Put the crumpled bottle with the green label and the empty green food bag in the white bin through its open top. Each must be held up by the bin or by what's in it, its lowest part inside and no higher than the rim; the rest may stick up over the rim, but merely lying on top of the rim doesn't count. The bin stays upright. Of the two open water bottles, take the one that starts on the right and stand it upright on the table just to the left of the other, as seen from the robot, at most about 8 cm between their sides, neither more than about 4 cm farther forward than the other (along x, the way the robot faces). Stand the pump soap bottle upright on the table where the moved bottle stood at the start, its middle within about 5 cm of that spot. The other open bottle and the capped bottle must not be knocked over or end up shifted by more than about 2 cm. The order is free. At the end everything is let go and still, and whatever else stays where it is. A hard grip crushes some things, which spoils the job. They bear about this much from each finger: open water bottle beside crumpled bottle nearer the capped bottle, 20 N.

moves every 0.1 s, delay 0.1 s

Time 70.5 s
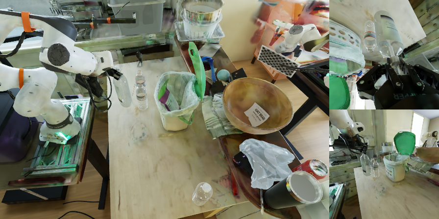C553 R446651419530575559420487558031e307587391

R501502452497500500490
R501502462
R502503461
R502503458498499501490
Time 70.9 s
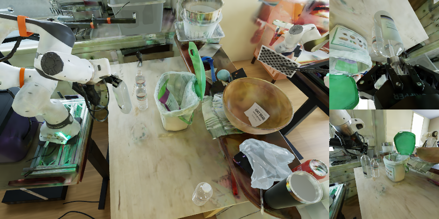C553 R447651407533575558421488560031e308586392

R503503452
R502503461
R502503460498499502490
R502503459498499502490
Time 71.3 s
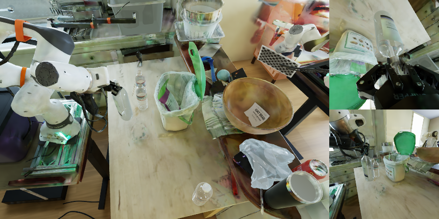C553 R448651396534574558422488562031e312583392

R503503453498499502490
R501503463
R502503461498499502490
R502503459498498502490
